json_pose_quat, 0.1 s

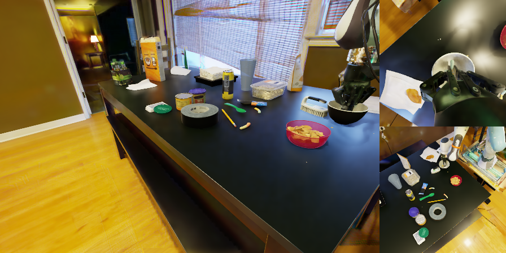R 306 -289 46, 0 0 -100, 61 79 0, 14. Camera 170 513 330, 71 -53 -45, -62 -78 -7
{"arm": {"position": [0.306, -0.289, 0.046], "rotation": [0.002, -0.325, -0.946, 0.000], "gripper": 0.014}}

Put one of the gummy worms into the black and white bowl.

{"arm": {"position": [0.308, -0.291, 0.041], "rotation": [0.002, -0.324, -0.946, 0.000], "gripper": 0.000}}
